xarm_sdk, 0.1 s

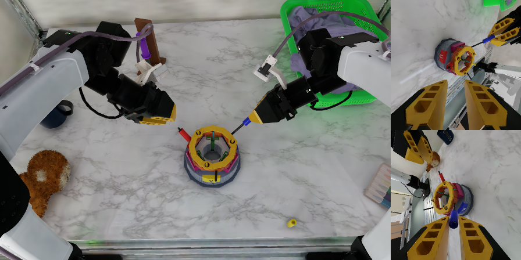R 314 -101 133, -15 80 -58, 71 -32 -63, 13. L 298 92 158, -15 -66 -74, -19 -71 68, 26. Camera -4 8 696, 45 4 -89, -1 -100 -5
right.set_servo_cartesian([314.0, -101.0, 133.2, -132.6, -31.1, 36.3])
right.set_gripper_position(120)
left.set_servo_cartesian([297.8, 91.9, 157.7, 137.3, -1.0, -13.9])
left.set_gripper_position(240)

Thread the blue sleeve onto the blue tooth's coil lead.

right.set_servo_cartesian([313.9, -95.4, 131.8, -132.8, -31.4, 37.6])
right.set_gripper_position(0)
left.set_servo_cartesian([297.8, 91.9, 157.7, 137.4, -1.1, -13.9])
left.set_gripper_position(248)
